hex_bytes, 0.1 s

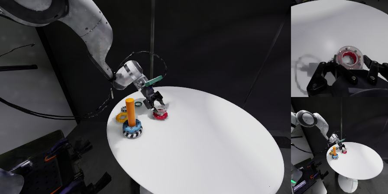R 87 372 522, 58 70 -42, -60 1 -80, 82. Camera 428, -1 48 88, 100 2 0

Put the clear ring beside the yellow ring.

71A8807468007FA7F52E1
